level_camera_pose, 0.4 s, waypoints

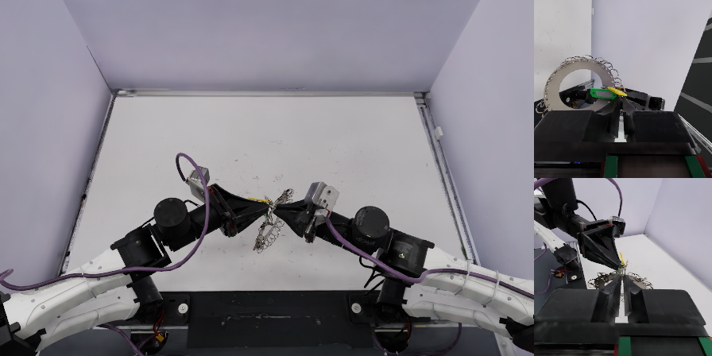R 28 652 317, -89 2 46, 45 -12 88, 2. L -12 645 322, 83 9 55, 1 -99 15, 3. Camera 946, 0 86 52, 100 0 0
R507663329411502546545488588002 L497661331583509555501401515003

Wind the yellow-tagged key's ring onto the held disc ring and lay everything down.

R507665329411500546546492589000 L497661330583508555500401515000
